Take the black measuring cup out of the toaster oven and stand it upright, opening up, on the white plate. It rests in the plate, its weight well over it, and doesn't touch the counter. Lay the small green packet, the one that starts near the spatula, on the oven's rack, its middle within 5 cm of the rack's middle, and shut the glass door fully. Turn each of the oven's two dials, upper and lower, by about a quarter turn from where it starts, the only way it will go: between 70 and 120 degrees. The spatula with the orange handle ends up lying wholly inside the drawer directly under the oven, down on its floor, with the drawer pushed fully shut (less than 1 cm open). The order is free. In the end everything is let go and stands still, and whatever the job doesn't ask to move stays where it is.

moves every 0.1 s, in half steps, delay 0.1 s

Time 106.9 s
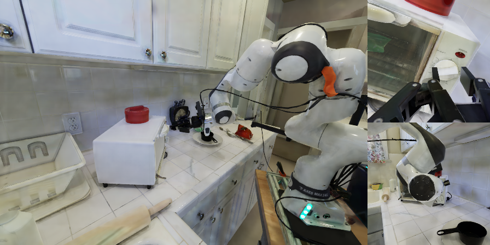C518 R484571452402518500493461592034e578481365

R516518500639478497500
R514514495652476496500
R514510493657474494500
R516508494661474493500
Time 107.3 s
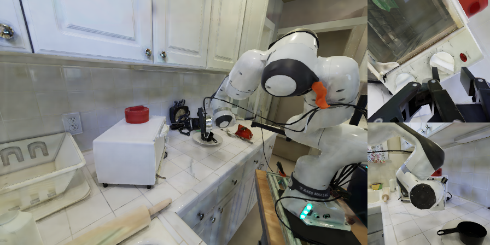C518 R484573453401515501487413548034e570490359

R518506496661474493500
R519504497663476493500e460592425
R506506500617484494500e479554455
R496504499571490496500
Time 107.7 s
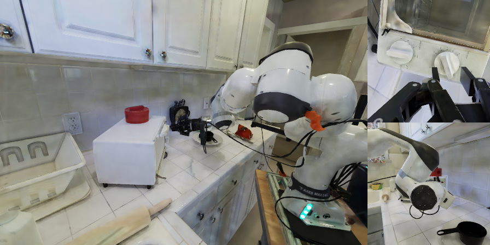C518 R484575453401516500484405472034e562502350

R489496501537496499500
R484492504520500501500e513472514
R490492506512502501500e519460522
R493496511508504500500
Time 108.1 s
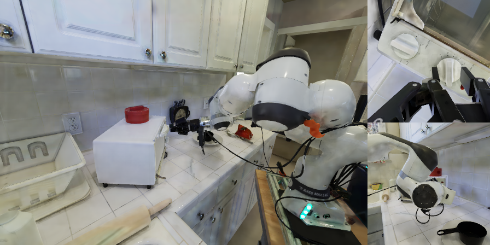C518 R481576451402518499485413453034e561506348

R495494513506506500500
R493494513506506502500e526442536
R491494510506506502500e529440539
R492492508504504501500
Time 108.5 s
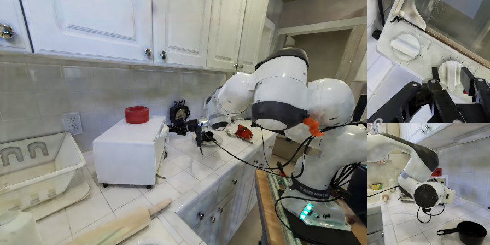C518 R478577452402518499485414452034e561505349

R498488508
R502486509
R502488507504504499500
R502488507504504499500
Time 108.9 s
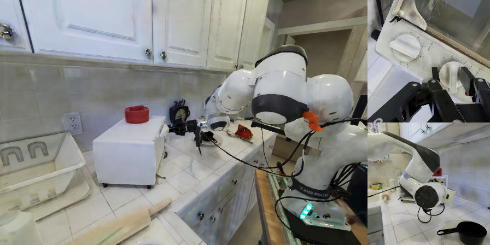C518 R477577452401517500485413452034e561503351

R503490505504504499500
R503490505506504500500
R503490503
R502488501
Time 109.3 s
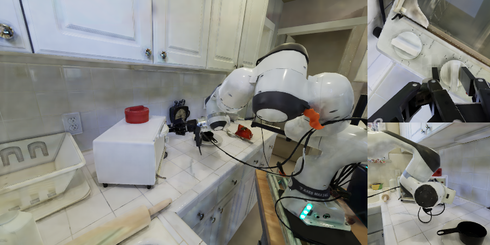C518 R478577453402518501484415450035e562501352

R502490501
R502494499
hold
R504504499
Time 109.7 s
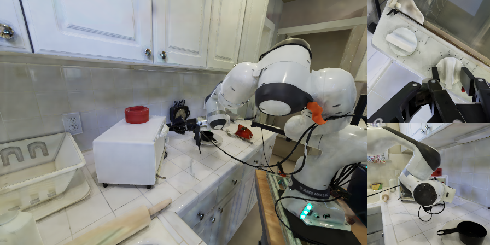C518 R477575453401517502484415450035e564498353

R506506502
R506506502
R506506502
R506506502
R506506502
R506506502
R506506502499500498465
R506506502499500498465
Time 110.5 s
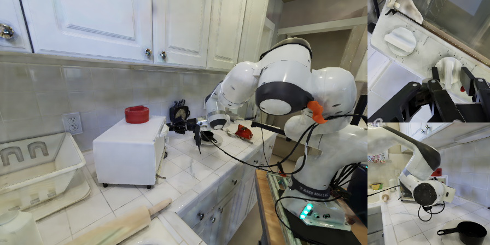C518 R477575453401517502484415450032e564497354

R502504501500500500469
R495498497500498500480
R496504501501500498486
R496504501501500498486
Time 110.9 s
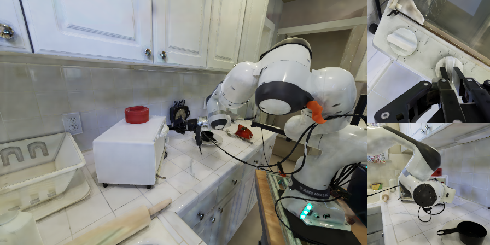C518 R478575453401517501485415450013e564497354

R496504501501500498486
R496504501
R496504501
R496504501
R496504501
R496504501453508498490
R496504501407516500490
R496504501369522501490
R496504501353526501490
R496504501345528501490
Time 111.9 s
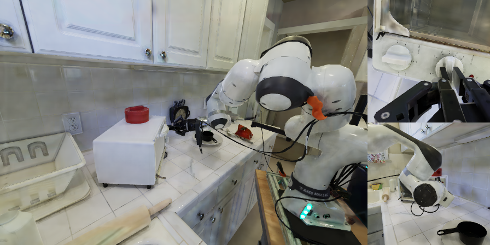C518 R478575453401517501483402492013e566494357

R496502499341528500490
R496502499340530501490
R494500498340530501490
R494500498386522499490
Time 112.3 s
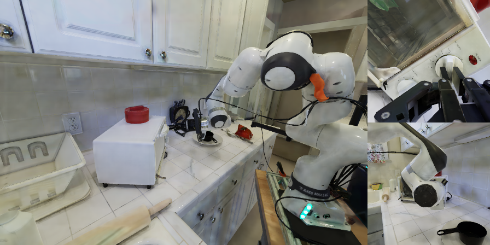C518 R479576453401517501488427567013e573485367

R492498498434512499490e526478527
R492496498468506498490e513490512
R492496498484502500490
R492496498490502499490
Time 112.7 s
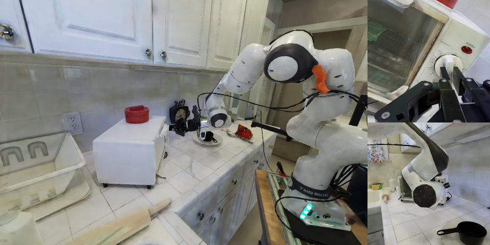C518 R479576453401517502494455589012e577482372

R492496498494502498490
R492496498
R492496498
R492496498
R492496498
R492496498
R492496498
R492496498
R502494499496500499523
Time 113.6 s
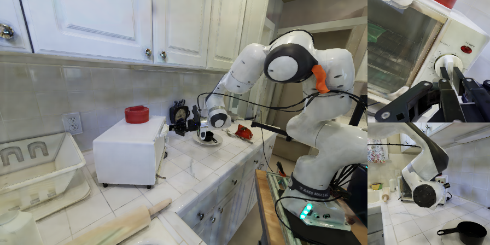C518 R479576453401517502494457590012e577482372

R511492499496500499523
R536494497490502497522
R557488494486502498512
R549498494474506495500
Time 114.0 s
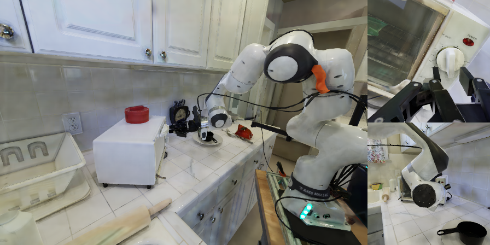C518 R481579454402521502493457590034e577482372

R534508490462510494500
R513516483454512492500
R501526480451512489500
R495532480450512487500
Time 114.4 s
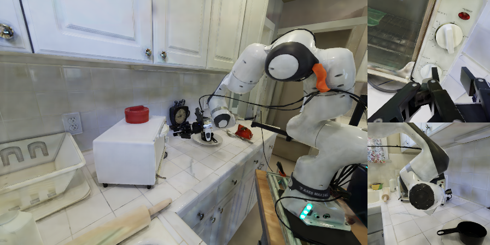C518 R487585455404529504496472596035e578481373

R491534487450512487500
R477524494461508492500
R465514499474506497500
R459506500484502500500
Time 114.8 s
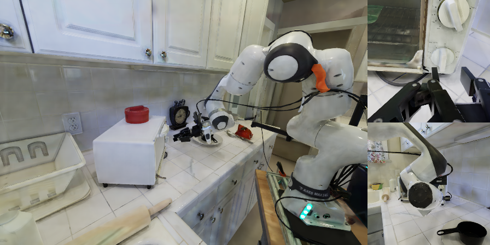C518 R487592453407537503501493600035e576482373

R457502499487502501500
R465494501491502502500e483514493
R467488502493502504500
R466484503495502505500
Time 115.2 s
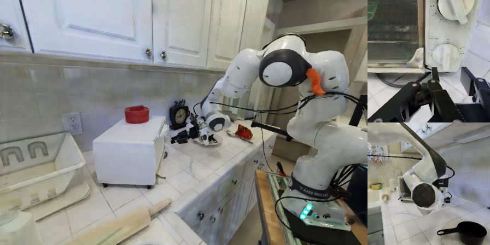C518 R484596452408540502501498600035e573485372

R465482501496500507500
R463480501498500508500
R463480501498502508500
R467478502496502509500
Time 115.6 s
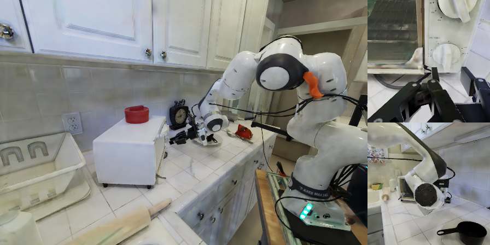C518 R482597452409541501501498600035e571487372

R472474503496502509500
R478472505496502509500
R481470503497502510500
R481468503497502510500
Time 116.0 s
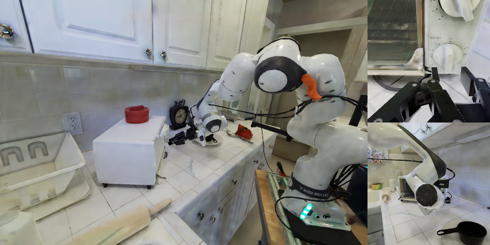C518 R480598452409542501501499600035e569488371

R481468501497502510500
R484472500497502510500
R488478497496502507500
R495484497
